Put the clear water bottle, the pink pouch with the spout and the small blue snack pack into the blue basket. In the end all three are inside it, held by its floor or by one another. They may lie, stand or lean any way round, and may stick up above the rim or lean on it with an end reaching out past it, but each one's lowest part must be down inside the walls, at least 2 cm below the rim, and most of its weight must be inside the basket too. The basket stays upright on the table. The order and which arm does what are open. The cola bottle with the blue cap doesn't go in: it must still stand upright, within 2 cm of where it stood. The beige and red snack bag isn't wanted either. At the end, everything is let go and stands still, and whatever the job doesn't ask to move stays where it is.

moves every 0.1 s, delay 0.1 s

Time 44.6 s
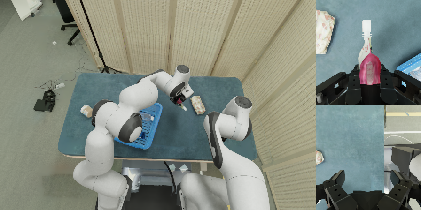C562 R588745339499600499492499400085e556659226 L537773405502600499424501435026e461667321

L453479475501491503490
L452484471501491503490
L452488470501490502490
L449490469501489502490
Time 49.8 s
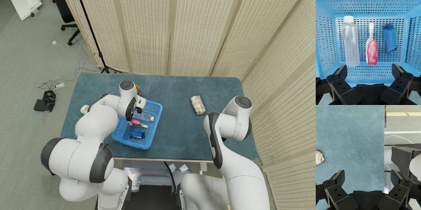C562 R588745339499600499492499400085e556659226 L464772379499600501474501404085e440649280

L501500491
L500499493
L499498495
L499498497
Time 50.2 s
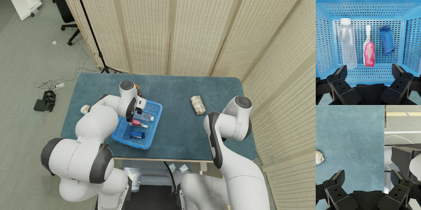C562 R588745339499600499492499400085e556659226 L465773377500600499473499404085e440649280

L499497498
L499497499
L499498499
hold
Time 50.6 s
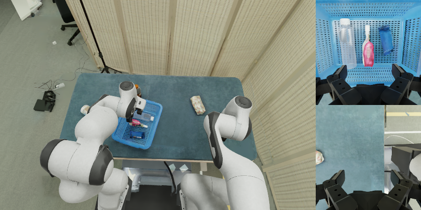C562 R588745339499600499492499400085e556659226 L465772377500600500473499404085e440649279

hold
hold
hold
hold
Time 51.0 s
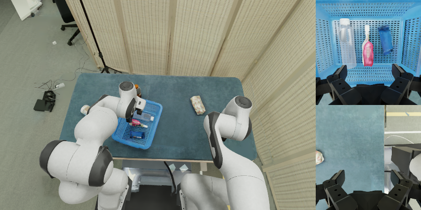C562 R588745339499600499492499400085e556659226 L465772376500600500473500404085e440649278

hold
hold
hold
hold
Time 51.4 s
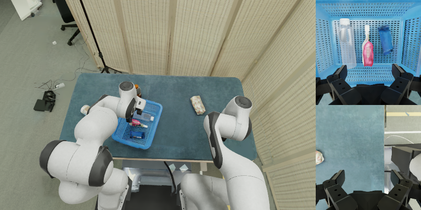C562 R588745339499600499492499400085e556659226 L465772376500600500473500404085e440649278

hold
hold
hold
hold
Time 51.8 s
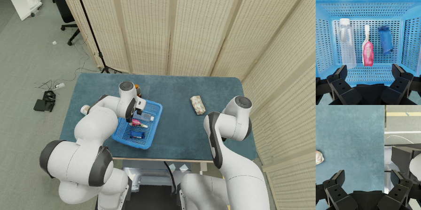C562 R588745339499600499492499400085e556659226 L465772376500600500473500404085e440649278

hold
hold
hold
hold
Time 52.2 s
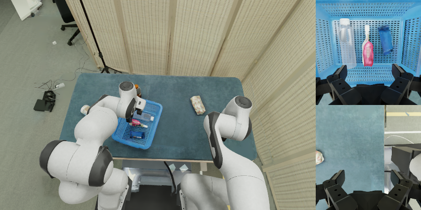C562 R588745339499600499492499400085e556659226 L465772376500600500473500404085e440649278

done
